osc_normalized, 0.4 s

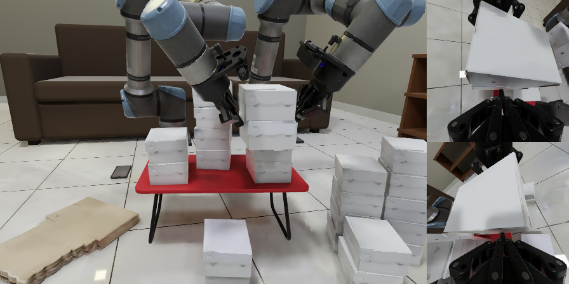R 548 -73 423, -39 56 -73, 86 -5 -50, 0. L 554 66 427, -32 -44 -84, -94 5 34, 1. Camera 1203 -216 569, -95 12 -28, 12 99 1

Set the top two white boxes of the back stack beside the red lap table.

[0.118, -0.052, -0.073, 0.000, 0.000, 0.000, 1.00, 0.121, -0.055, -0.076, 0.000, 0.000, 0.000, 0.99]
